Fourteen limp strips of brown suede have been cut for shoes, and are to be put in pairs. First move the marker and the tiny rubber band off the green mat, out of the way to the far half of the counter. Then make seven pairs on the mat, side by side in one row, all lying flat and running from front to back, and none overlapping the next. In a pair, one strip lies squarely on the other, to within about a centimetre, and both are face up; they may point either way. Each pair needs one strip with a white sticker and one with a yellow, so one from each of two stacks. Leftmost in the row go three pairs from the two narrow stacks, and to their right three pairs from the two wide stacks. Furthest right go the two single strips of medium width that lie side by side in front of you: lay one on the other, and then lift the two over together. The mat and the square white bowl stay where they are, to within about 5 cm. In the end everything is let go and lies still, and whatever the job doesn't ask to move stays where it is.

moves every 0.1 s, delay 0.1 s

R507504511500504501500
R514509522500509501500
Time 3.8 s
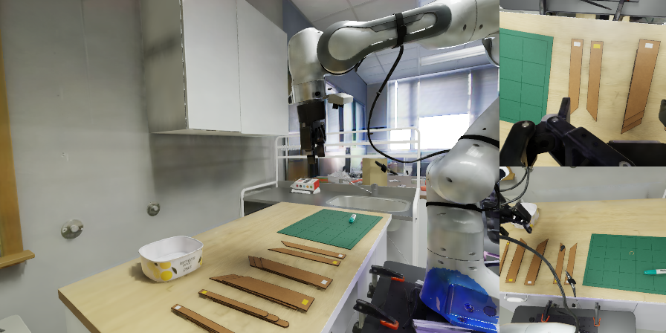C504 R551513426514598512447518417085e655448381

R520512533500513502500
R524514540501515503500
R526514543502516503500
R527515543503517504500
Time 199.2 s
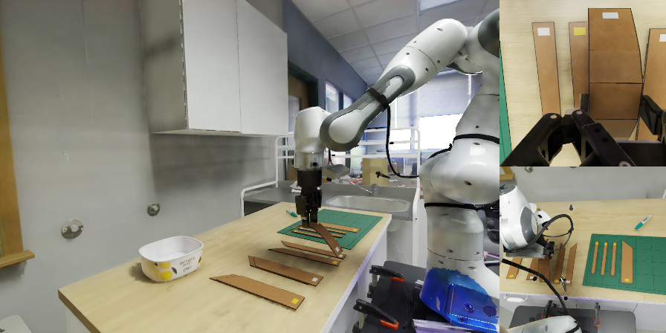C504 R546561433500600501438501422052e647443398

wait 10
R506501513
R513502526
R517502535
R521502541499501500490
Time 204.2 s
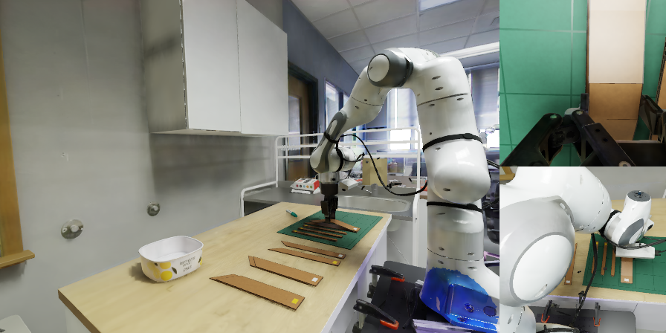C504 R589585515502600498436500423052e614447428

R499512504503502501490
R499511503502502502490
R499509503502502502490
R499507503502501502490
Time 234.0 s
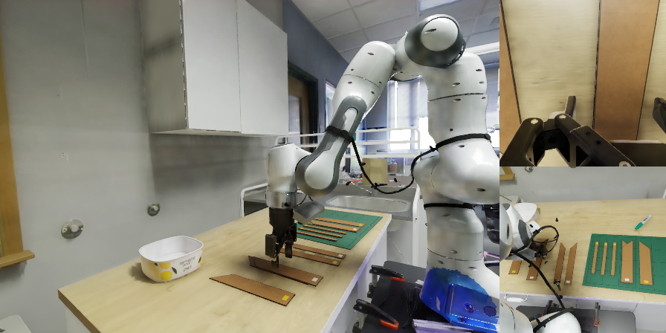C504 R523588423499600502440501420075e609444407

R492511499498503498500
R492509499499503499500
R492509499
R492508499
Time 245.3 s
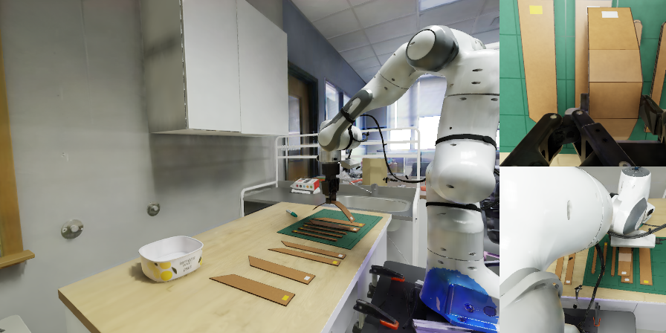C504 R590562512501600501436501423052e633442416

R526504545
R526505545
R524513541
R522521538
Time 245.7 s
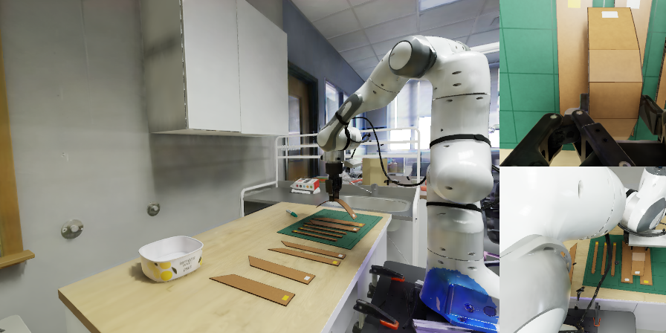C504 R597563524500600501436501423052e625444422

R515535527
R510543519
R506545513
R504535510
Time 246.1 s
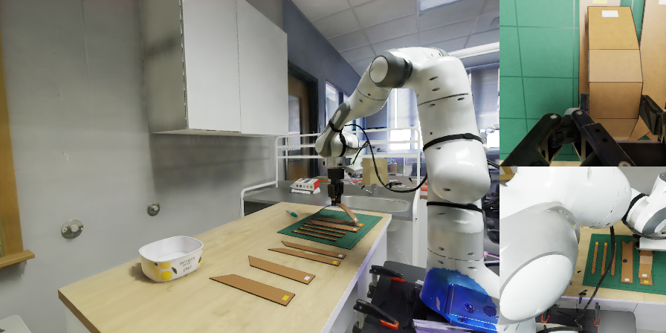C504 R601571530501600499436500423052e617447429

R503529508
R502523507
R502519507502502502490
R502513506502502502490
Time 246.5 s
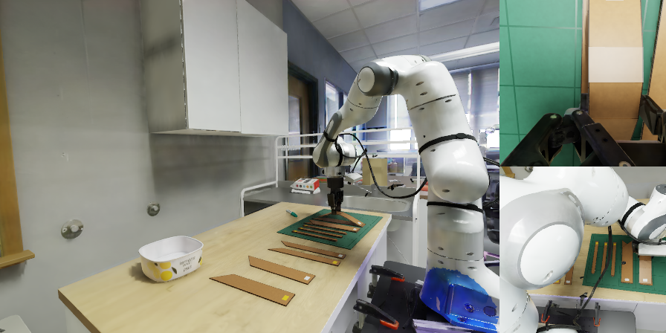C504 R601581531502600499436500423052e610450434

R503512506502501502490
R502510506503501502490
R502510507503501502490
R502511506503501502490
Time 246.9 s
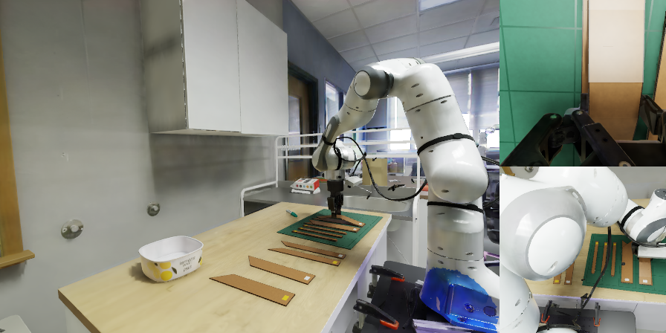C504 R601584531503600498436500423052e608452436

R502508505502501502490
R503508505502501502490
R503508505502501503490
R502506506503501503490
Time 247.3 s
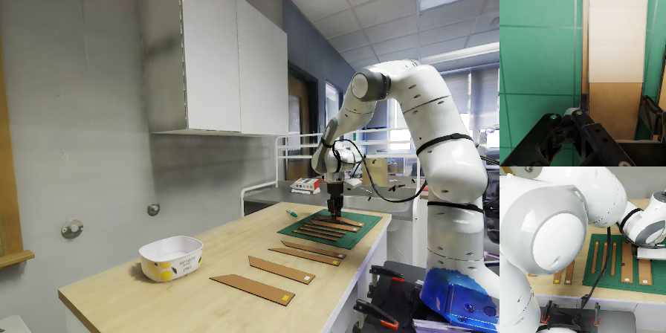C504 R601587531503600498436500423052e607453437

R502504506503501502490
R502502505503501502490
R502501505502501502490
R502500505502501502490
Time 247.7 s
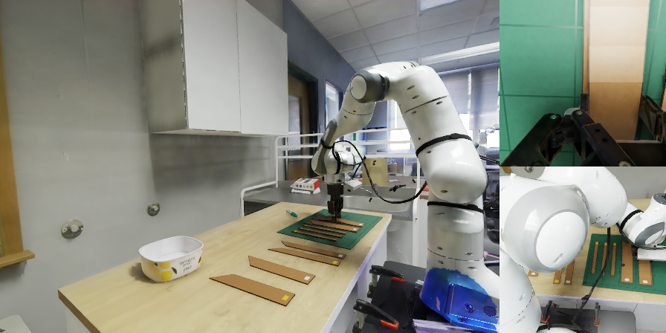C504 R601588531503600499436500423052e606453438

R502500505502501502490
R502500504502501502490
R502500502
hold
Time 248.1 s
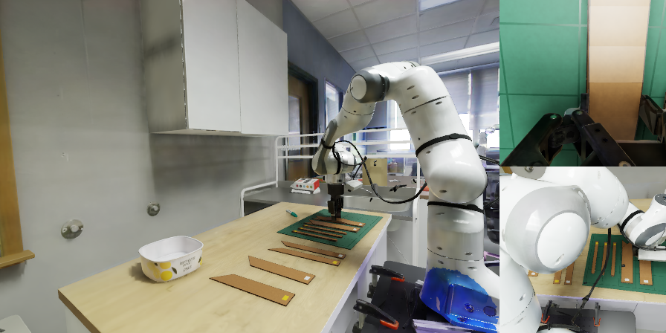C504 R602588532501600500436501423052e607453438

hold
R499501498
R499501498
R500501498
R501501498
R501500498
hold
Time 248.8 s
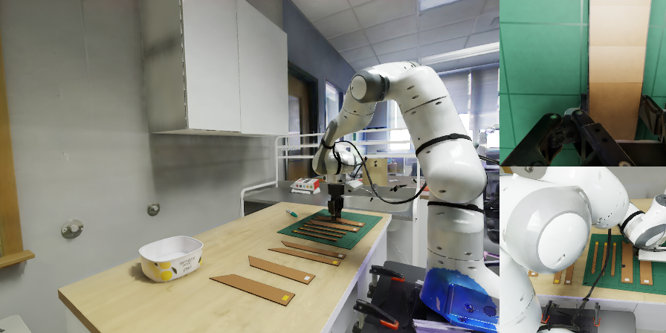C504 R602588533501600501435501424052e607453438

hold
hold
R500499500500500500524
R500499500500500500524
R500499500500500500524
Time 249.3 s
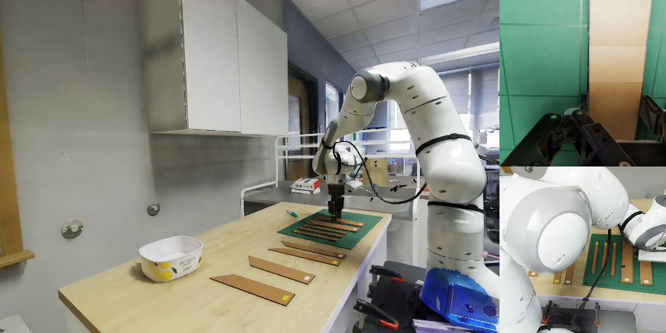C504 R602588532501600500435501424055e607453438

R500499500500500500517
R500499500500500500509
hold
hold
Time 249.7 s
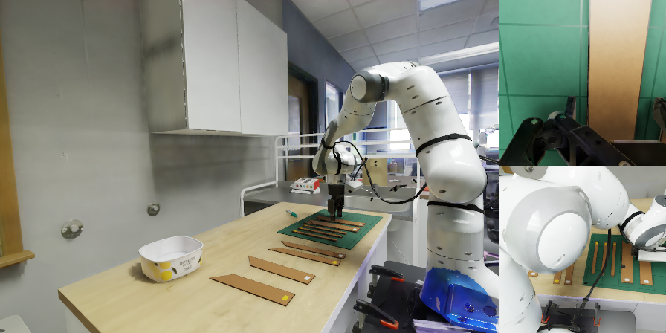C504 R602588532501600500435501424075e607453438

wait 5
R499486499
R499472498
R492464489
R485460479
R476468466
R472478457
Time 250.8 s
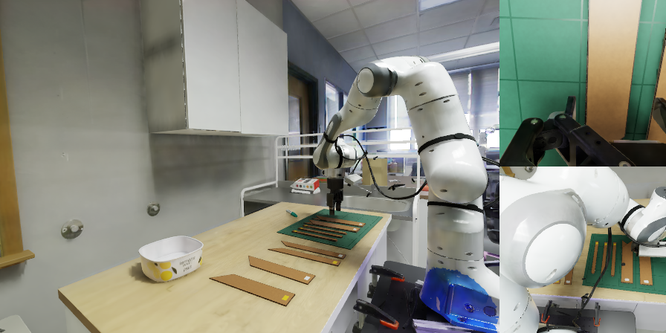C504 R600580532501600502436502423075e611450433

R470489452
R471495450
R472498452
R472499453
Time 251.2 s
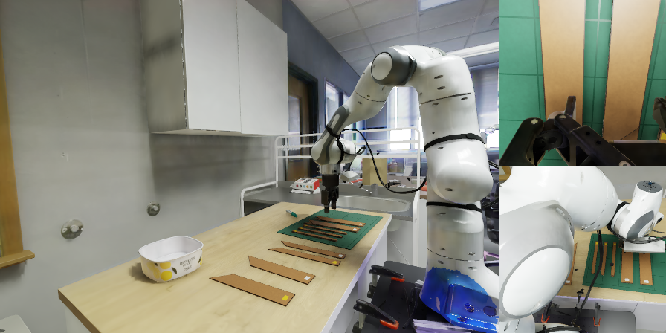C504 R591576521500600501437501423075e617446426

R470498455
R470498457500501500500
R470498457
R470499458501500500500
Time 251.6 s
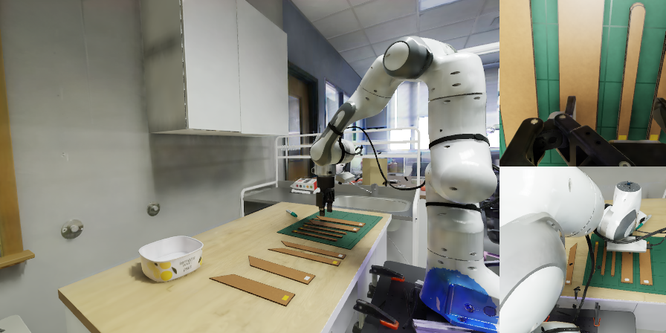C504 R582576509501600500437500422075e622444421

R471499459
R471499458
R471499458501500500500
R472499459
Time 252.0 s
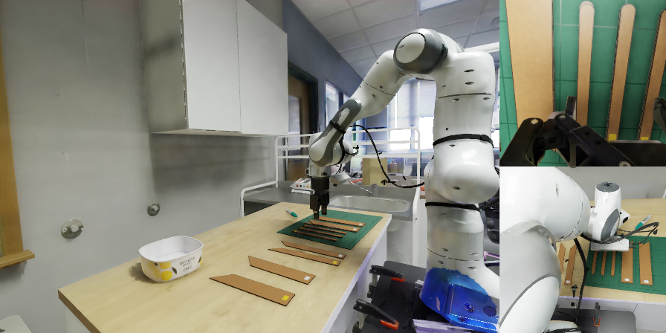C504 R572576497500600500438500422075e625443417

R472499459
R472500460
R473500461501501499500
R472500460
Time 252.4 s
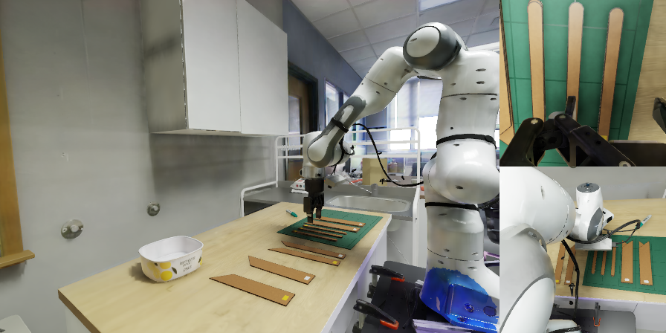C504 R563575486500600500439500421075e627442414

R472500460501500499500
R472501461
R473501461
R473501461
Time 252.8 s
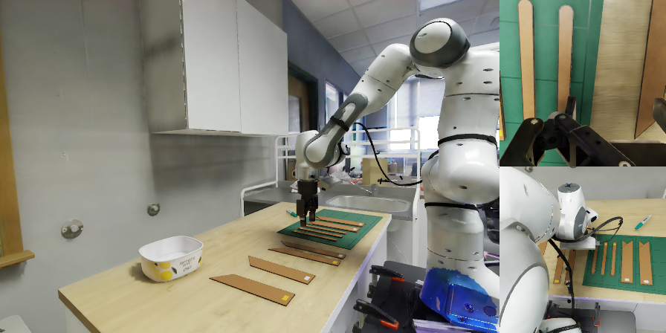C504 R554575474500600500440500420075e627442412

R473501461501501500500
R472501461
R471501460500501500500
R471501460
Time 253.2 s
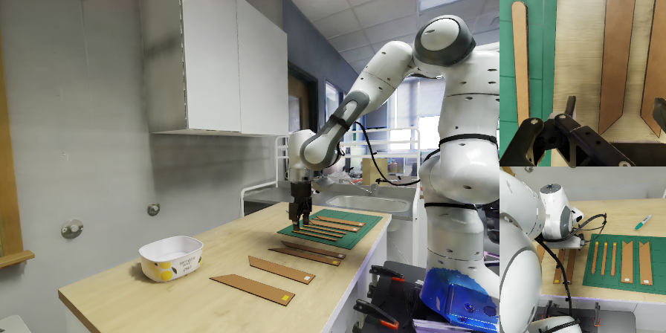C504 R545575464500600501441501419075e626442411

R470502459499501499500
R469502460
R469503461
R467503462500501499500
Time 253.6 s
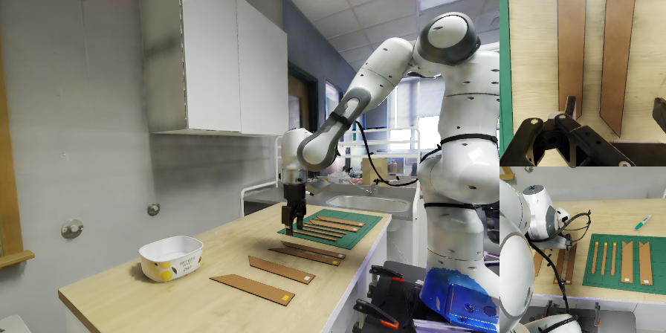C504 R537575451499600501443500418075e624442409

R466504463
R465505464
R464507463
R463507463499502498500
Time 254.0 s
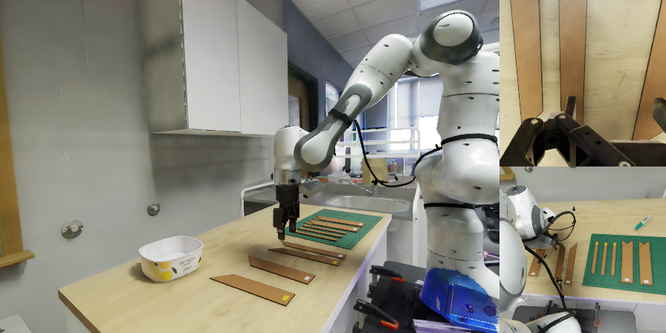C504 R528574440498600501444500417075e622442408

R463508463499502497500
R463508463499502497500
R463508462499502497500
R465508462499503497500
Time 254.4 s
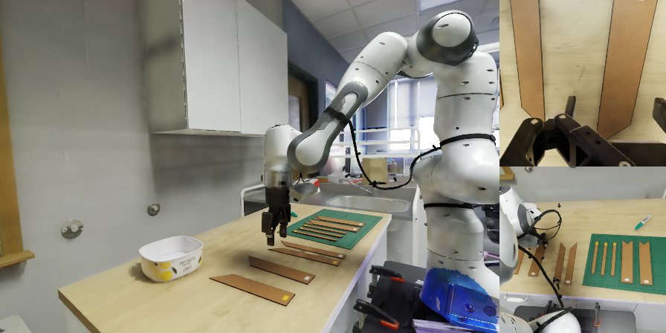C504 R519574429497600501445500417075e616442407

R465508461499503496500
R465508460499503496500
R466508461499503496500
R467512462499503496500
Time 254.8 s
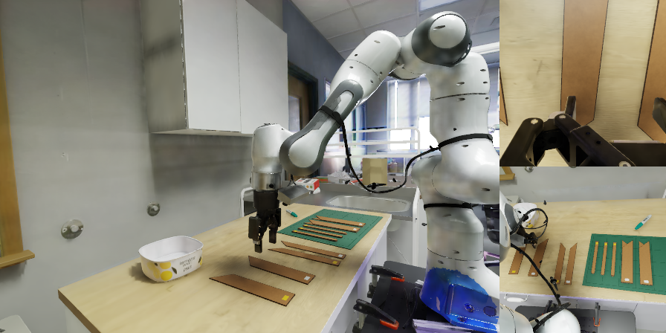C504 R509574418497600501445499417075e610444405

R469515464499503495500
R473522468500503495500
R476528472500503495500
R484525481500503495500
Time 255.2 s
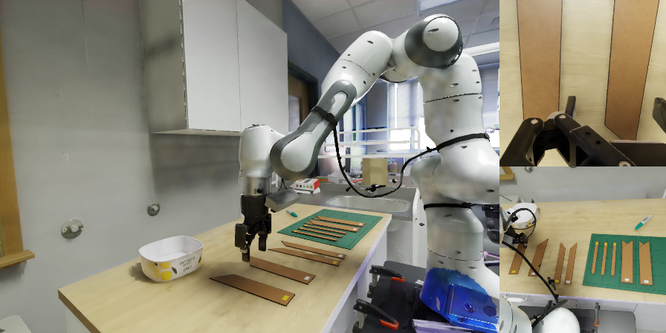C504 R501576409497600501445499417075e603446404

R487527488500502496500
R490527493500502497500
R491524495500502498500
R493524495
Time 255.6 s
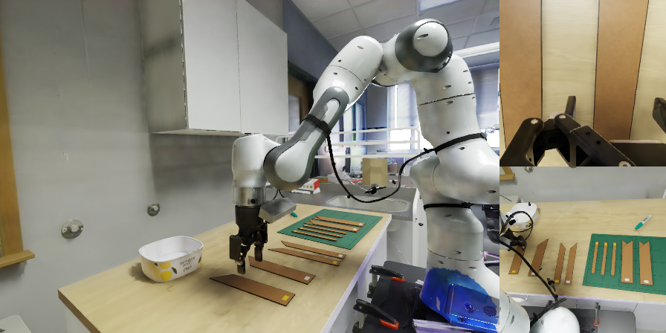C504 R499581406499600501445500417075e597448403

R494522495
R494521495
R495517495
R495516495
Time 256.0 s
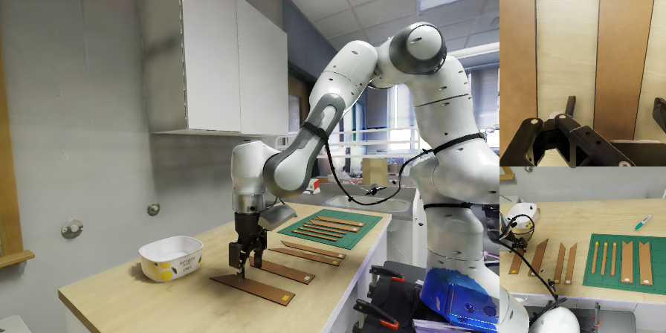C504 R499586405499600501445500417075e594449403

R495516496
R495516496
R495516496
R495516496500503498500
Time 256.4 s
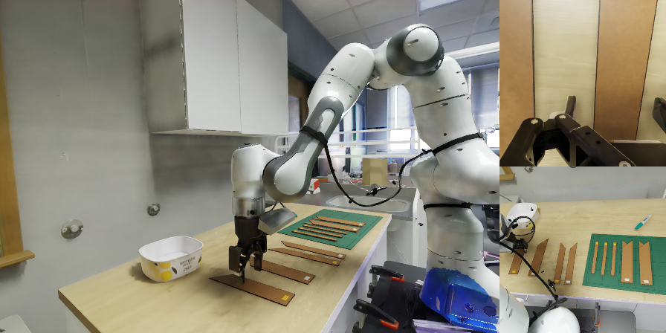C504 R499588405499600501445500417075e592450403

R496514496500503498500
R495511496
R495510496
R495509496
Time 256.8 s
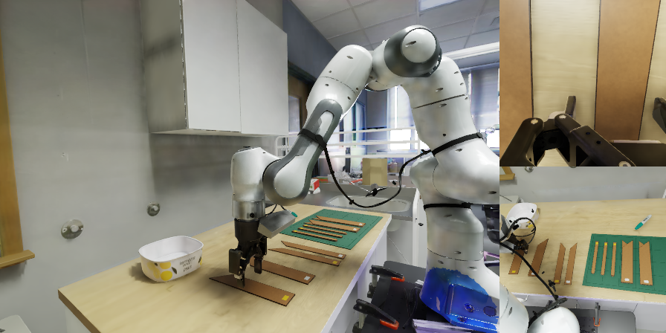C504 R499589405500600501444500417075e591451403

R496508496
R496509496
R496508496
R497506497
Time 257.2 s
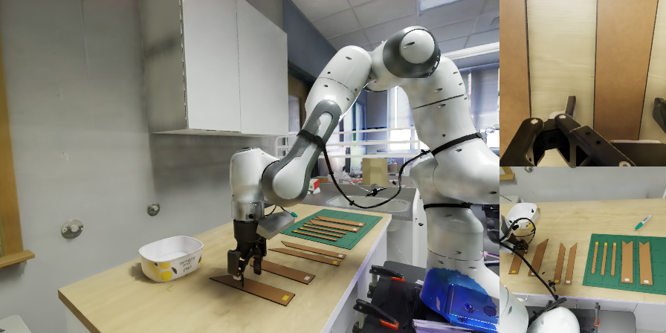C504 R498590405500600501443500418075e590451403

R498503498
hold
R501498500
R502497501
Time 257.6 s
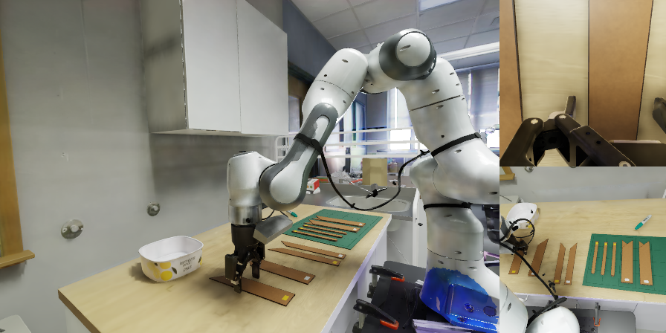C504 R497592404501600501442501418075e588453403

R503498501
R503498501
R503498501
R503498501
R503498501
R503498501
R502498501
R502497501
R502498501
R502499501
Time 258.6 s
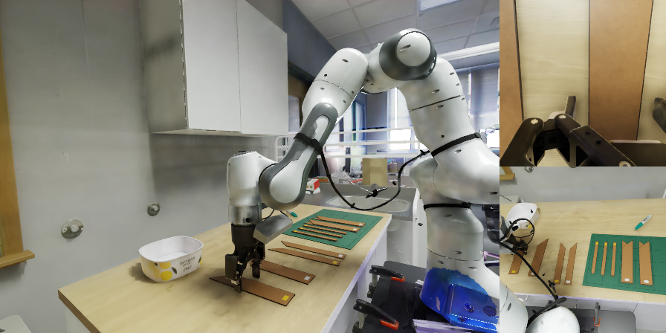C504 R497592404501600501442501418075e588453403

R502500501500499501460
R502501500500499501460
R502501500500499500460
R501501500500499501460
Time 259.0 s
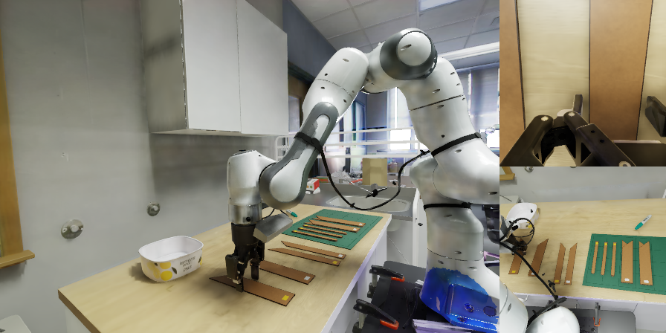C504 R497592404501600501442501418059e588452403

R500501500500499501460
R500501500500499501460
R500501500500499501460
R499501500500500501460
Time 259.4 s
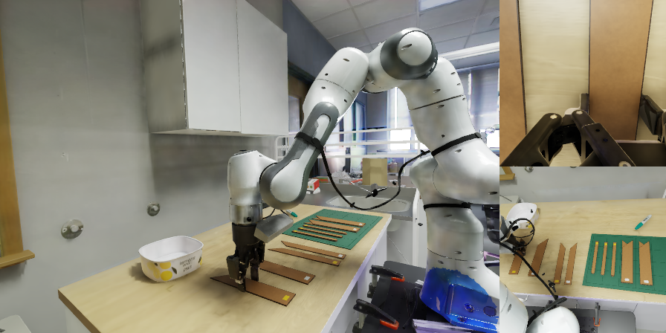C504 R498592404501600501443501418052e589452403

hold
hold
hold
hold
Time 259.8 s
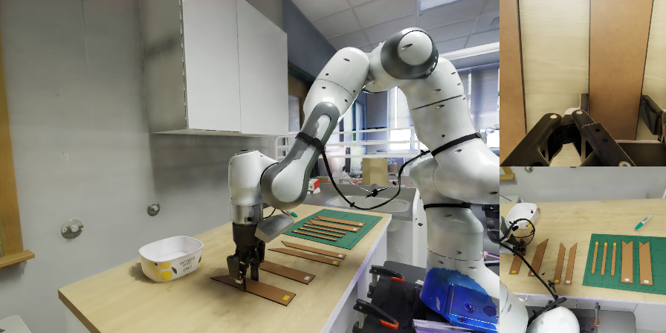C504 R498591404500600501443501418052e589452403

R499489500
R499477500
R499457500
R501441500
R507438506
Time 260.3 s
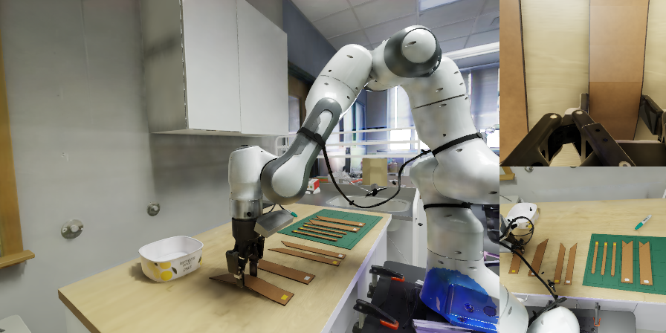C504 R497587404499600501443500418052e592450403

R510442511
R513459515
R513475515
R513487513
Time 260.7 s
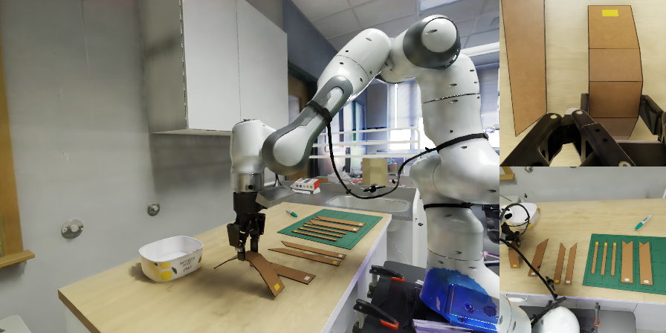C504 R498571407498600501443500418052e602446403

R512493511
R511494509
R510493509
R510492509
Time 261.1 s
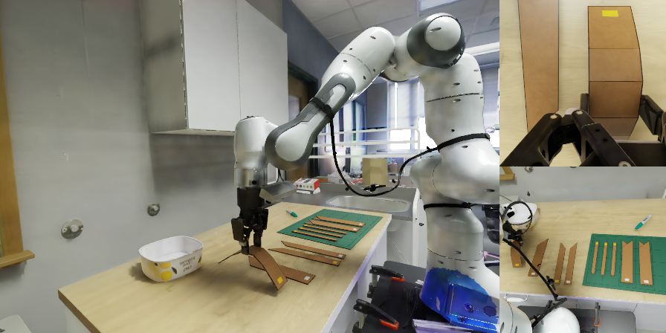C504 R500570410498600501443500418052e605445404

R509492508
R508492506
R506493504
R505494503
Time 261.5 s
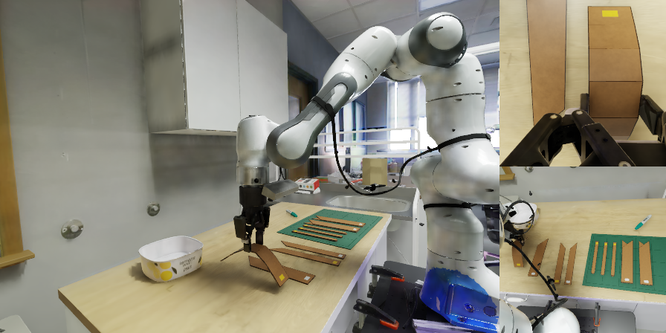C504 R502569411498600501443500418052e606445404

R504495502
R504496502
R504496502
R502496502
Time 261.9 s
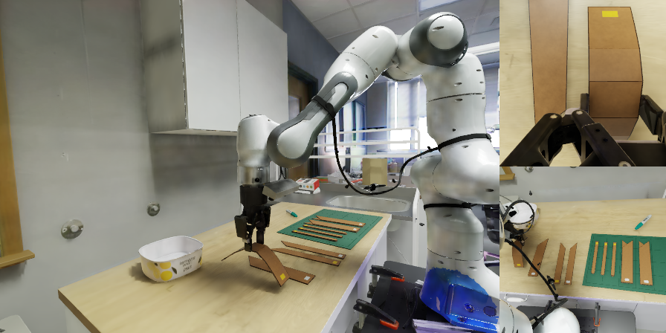C504 R503569412499600501443500418052e607444404

R501496501
R499497500
R498499499
R497500499
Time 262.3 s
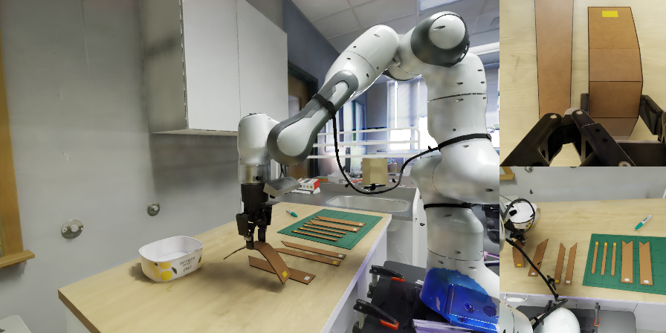C504 R504567412500600501442501418052e608444404

R497500499
R497500499
R498501500
R498502500
